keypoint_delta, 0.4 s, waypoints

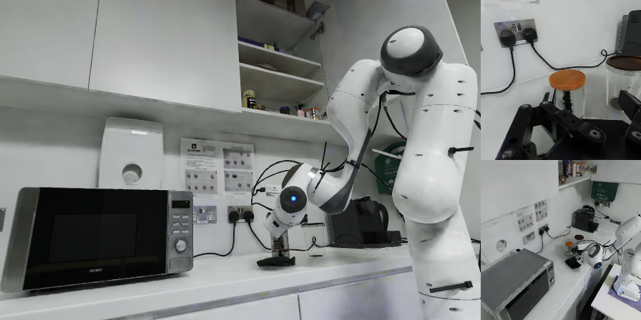R 173 -20 980, 10 15 98, 99 10 -11, 88. Camera 124, 1 -27 96, 100 5 0

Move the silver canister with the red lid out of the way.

R492509488472508488474486516
